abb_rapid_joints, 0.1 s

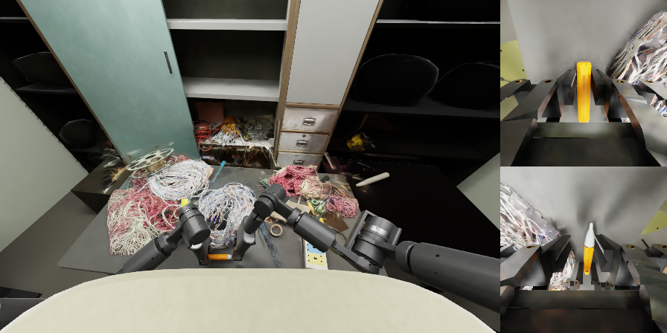R joints -52 104 39 -64 31 83 141, 398 62 59, 2 30 -95, -100 -2 -2, 34. L joints -99 -99 143 -97 -2 110 -144, 386 177 20, -1 -1 -100, 100 -1 -1, 21. Torso joints 185. Base. Camera 115 -1 800, 73 0 -68, 0 -100 0
T_ROB_R: MoveAbsJ [-52.3,104.1,38.8,-63.8,30.9,83.4,141.1], vmax, fine, tool0;
T_ROB_R: g_MoveTo 34.2;
T_ROB_L: MoveAbsJ [-98.8,-99.3,143.3,-97.2,-2.4,109.7,-144.2], vmax, fine, tool0;
T_ROB_L: g_MoveTo 21.0;
Set_torso [185.0];
Set_base [0.0,0.0,0.0];

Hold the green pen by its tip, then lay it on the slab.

T_ROB_R: MoveAbsJ [-52.5,104.3,38.2,-63.7,31.6,82.8,143.8], vmax, fine, tool0;
T_ROB_R: g_MoveTo 36.6;
T_ROB_L: g_MoveTo 15.2;
